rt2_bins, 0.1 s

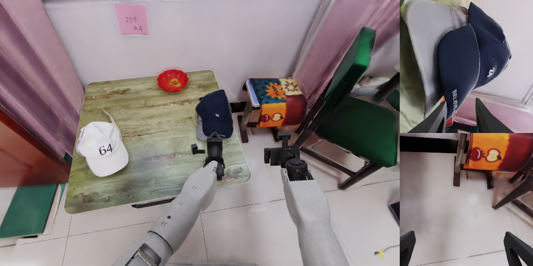R 590 -284 105, 78 -8 -62, 2 -99 14, 89. L 676 -21 73, 97 -7 -24, 25 7 97, 30. Base. Camera 159 61 842, 57 -1 -82, 0 -100 2

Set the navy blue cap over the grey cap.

0 128 128 128 128 128 128 3 119 129 127 128 128 128 169 128 128 128
